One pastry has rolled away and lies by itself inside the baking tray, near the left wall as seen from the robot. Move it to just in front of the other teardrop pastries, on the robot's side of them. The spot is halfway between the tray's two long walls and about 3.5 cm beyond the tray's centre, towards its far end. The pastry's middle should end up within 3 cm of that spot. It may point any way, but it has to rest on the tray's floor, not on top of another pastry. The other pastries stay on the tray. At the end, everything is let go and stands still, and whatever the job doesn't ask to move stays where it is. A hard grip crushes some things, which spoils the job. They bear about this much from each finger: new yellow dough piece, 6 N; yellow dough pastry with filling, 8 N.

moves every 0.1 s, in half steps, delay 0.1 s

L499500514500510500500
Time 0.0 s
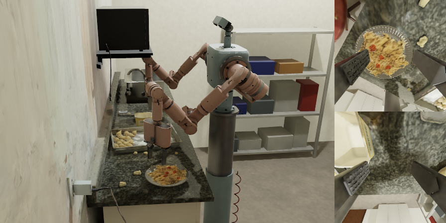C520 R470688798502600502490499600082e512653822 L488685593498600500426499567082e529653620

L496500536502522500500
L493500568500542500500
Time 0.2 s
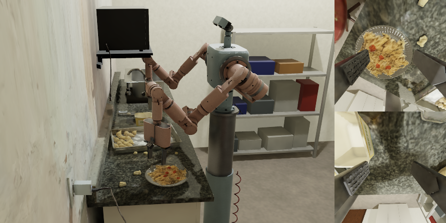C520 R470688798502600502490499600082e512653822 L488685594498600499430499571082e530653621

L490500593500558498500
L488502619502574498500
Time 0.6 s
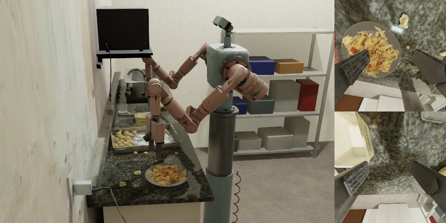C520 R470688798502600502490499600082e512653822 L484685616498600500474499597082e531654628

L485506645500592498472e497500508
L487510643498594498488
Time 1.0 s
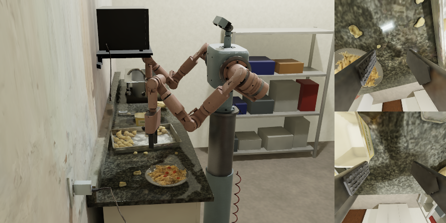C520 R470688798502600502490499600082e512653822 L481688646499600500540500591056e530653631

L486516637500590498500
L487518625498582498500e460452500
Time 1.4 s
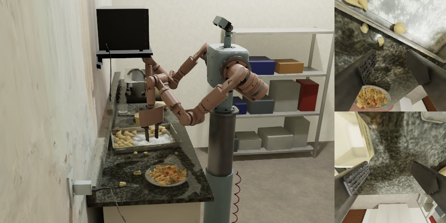C520 R470688798502600502490499600082e512653822 L478693673501600501587499550055e523644632

L490522577500552500500
L493514552500536500500
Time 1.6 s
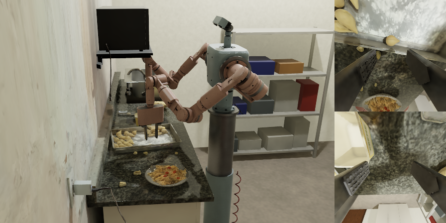C520 R470688798502600502490499600082e512653822 L477696680501600500595499532055e520640632

L497508530498522502500
L499502514498510502500
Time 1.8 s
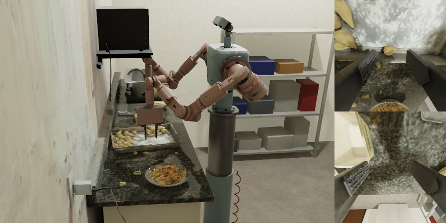C520 R470688798502600502490499600082e512653822 L476697683500600500597500524055e519637633

L501498506
L502496502
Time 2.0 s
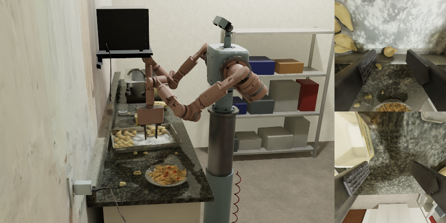C520 R470688798502600502490499600082e512653822 L476698684500600499597500523055e519637633

L502496502
L502496504
L500496504
hold
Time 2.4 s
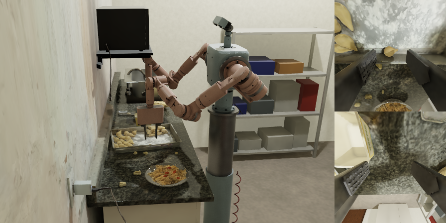C520 R470688798502600502490499600082e512653822 L476697684500600499597500523055e518636633

hold
hold
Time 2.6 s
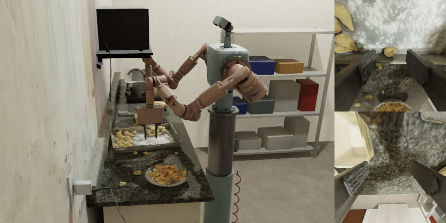C520 R470688798502600502490499600082e512653822 L476697684500600499597500523055e518636633

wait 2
L500516496
L501530492
L501544494
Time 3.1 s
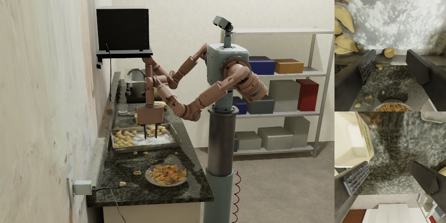C520 R470688798502600502490499600082e512653822 L476699685500600500597500522055e519637633

L500552496
L502550498e505514490
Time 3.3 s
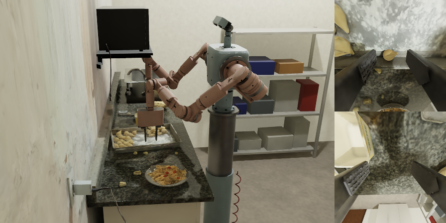C520 R470688798502600502490499600082e512653822 L476704685500600500597500523055e520639632

L502546498
L500532498
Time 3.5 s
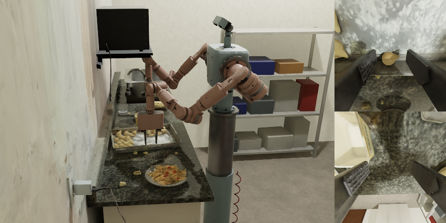C520 R470688798502600502490499600082e512653822 L476709685500600500598500522055e520640632

L500522498
L500510500
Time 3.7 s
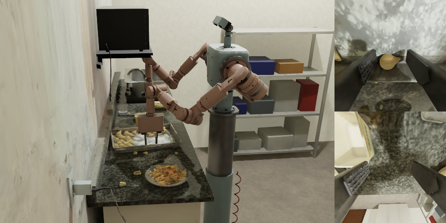C520 R470688798502600502490499600082e512653822 L476711685500600500597500523055e521641632

hold
hold
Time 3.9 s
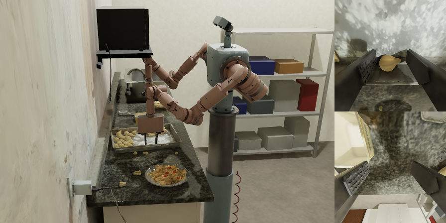C520 R470688798502600502490499600082e512653822 L477711685500600500597500523055e521641632

hold
L499504494
L499508488
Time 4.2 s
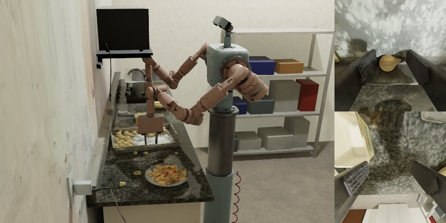C520 R470688798502600502490499600082e512653822 L476712684500600500597500523055e521641631

L499506490500500500483
L498502496500500500483
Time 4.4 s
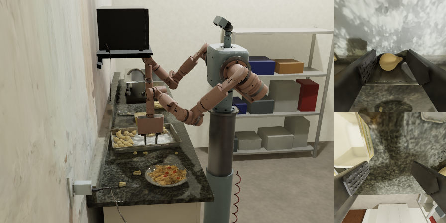C520 R470688798502600502490499600082e512653822 L476712683500600500597500523046e521642631

L500500500500500500492
hold
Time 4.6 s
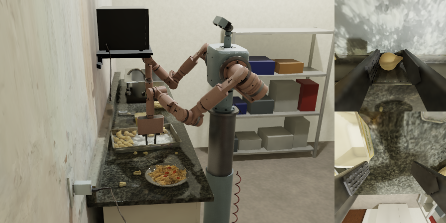C520 R470688798502600502490499600082e512653822 L476712683500600500597500523040e521642630

hold
hold
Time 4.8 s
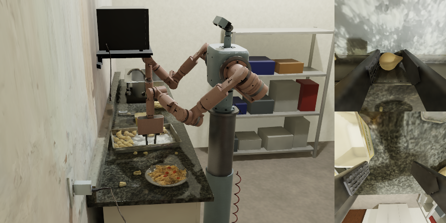C520 R470688798502600502490499600082e512653822 L476712683500600500597500523040e521642630

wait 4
L498486502
L498472504
L490464515
L483460524
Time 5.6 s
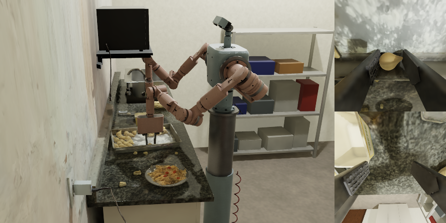C520 R470688798502600502490499600082e512653822 L476709683500600499597500522040e520639631

L488474517
L495492506
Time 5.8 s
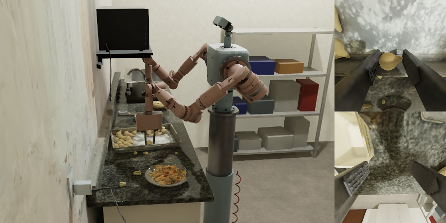C520 R470688798502600502490499600082e512653822 L474705685499600499597501522040e519637633

hold
hold
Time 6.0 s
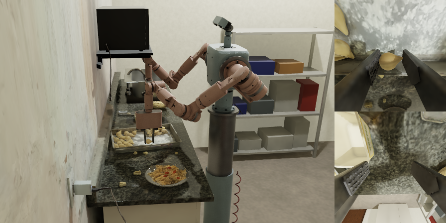C520 R470688798502600502490499600082e512653822 L474705685499600499597501522040e519636633

hold
L490496515506492503500
L483492530512484505500
L469490549519474508500
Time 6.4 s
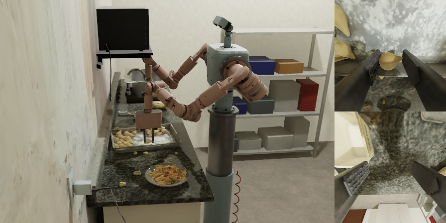C520 R470688798502600502490499600082e512653822 L472705688498600503596501528040e519636633

L459488564523468510500
L457494568525466513500
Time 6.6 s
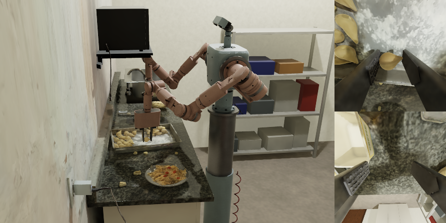C520 R470688798502600502490499600082e512653822 L468704694494599511591501540040e519637633

L455500566525466513500
L462514558523470510500
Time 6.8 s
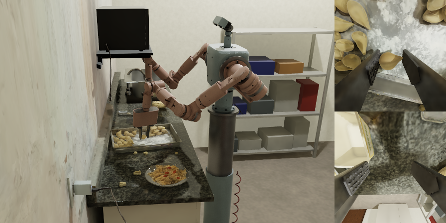C520 R470688798502600502490499600082e512653822 L463703702486597519585501552040e519637634

L467524551519472510500
L480534534511482507500
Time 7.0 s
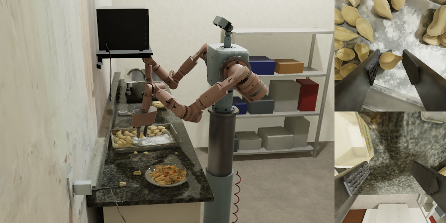C520 R470688798502600502490499600082e512653822 L459706707480595525579500562040e520639634

L490540519506494503500
L497532508
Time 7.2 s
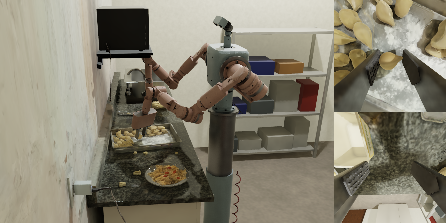C520 R470688798502600502490499600082e512653822 L457710709478594526577500564040e521640634

L498520502
L500508500
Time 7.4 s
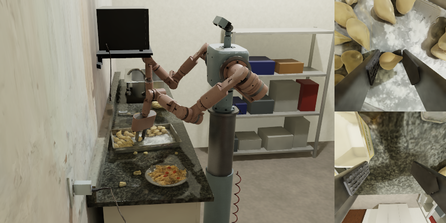C520 R470688798502600502490499600082e512653822 L457712709478594526577500564040e521640634

hold
hold
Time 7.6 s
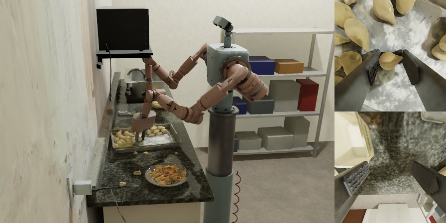C520 R470688798502600502490499600082e512653822 L457712710478594527577500564040e521640634

hold
L500502502500500500509
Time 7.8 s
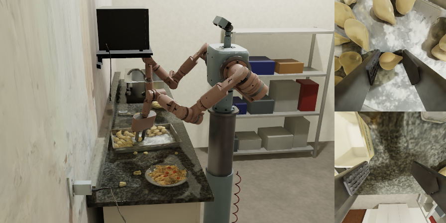C520 R470688798502600502490499600082e512653822 L457712710478594527577500564040e521640634

L500500502500500500509
hold
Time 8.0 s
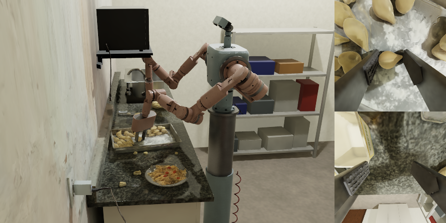C520 R470688798502600502490499600082e512653822 L457712710478594526577500564048e521640634

hold
hold
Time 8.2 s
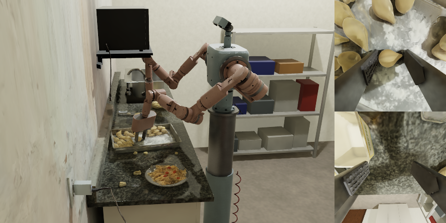C520 R470688798502600502490499600082e512653822 L457712710478594526577500564048e521640634

hold
L502490496
L505478492
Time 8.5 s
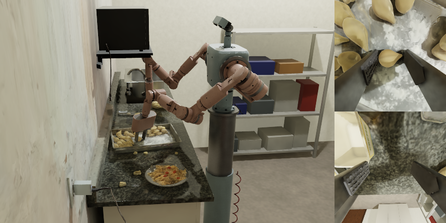C520 R470688798502600502490499600082e512653822 L458711710478594527577499564048e521640634

L510458479
L513442467
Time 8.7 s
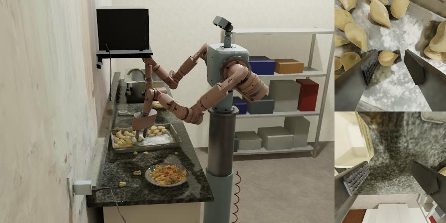C520 R470688798502600502490499600082e512653822 L460707709479594527577499563048e520640632

L513434449
L515430435e497512453
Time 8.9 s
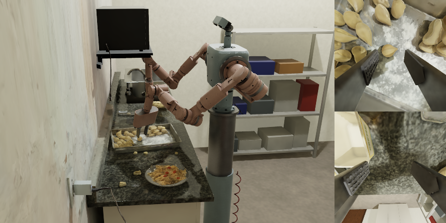C520 R470688798502600502490499600082e512653822 L462700705479594527578499563048e520641628

L514436425e499512450
L514442425
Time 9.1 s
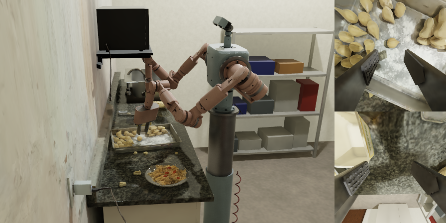C520 R470688798502600502490499600082e512653822 L463693698478594527578500563048e519642623

L508460439
L505476454
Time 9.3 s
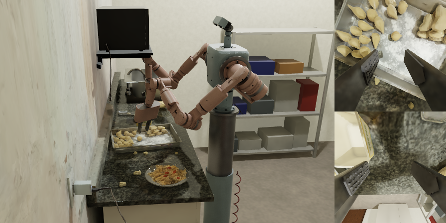C520 R470688798502600502490499600082e512653822 L465689691479594527578500563048e519643618

L502488476
L501496492
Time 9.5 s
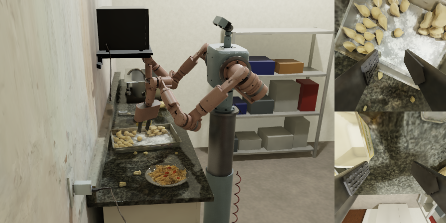C520 R470688798502600502490499600082e512653822 L465687688479594527578500563048e519643616

hold
hold
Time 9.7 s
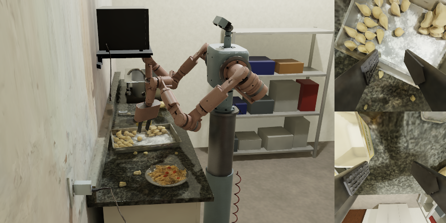C520 R470688798502600502490499600082e512653822 L465687688479594527578499563048e519643616

hold
hold
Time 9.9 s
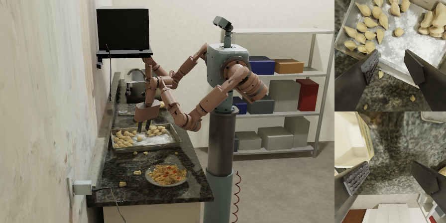C520 R470688798502600502490499600082e512653822 L465687688479594527578499563048e519643616

hold
hold
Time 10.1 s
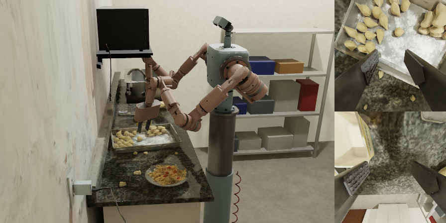C520 R470688798502600502490499600082e512653822 L465687688479594527578499563048e519643616

hold
hold
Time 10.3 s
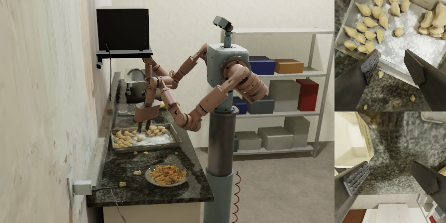C520 R470688798502600502490499600082e512653822 L465687688479594527578499563048e519643616

hold
hold
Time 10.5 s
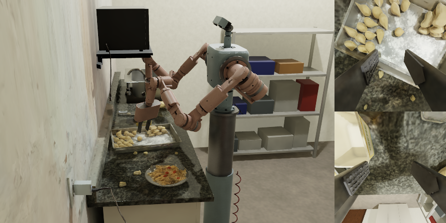C520 R470688798502600502490499600082e512653822 L465687688479594527578499563048e519643616

hold
hold
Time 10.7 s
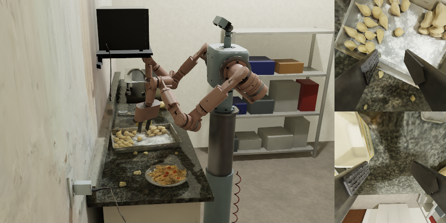C520 R470688798502600502490499600082e512653822 L465687688479594527578499563048e519643616

done
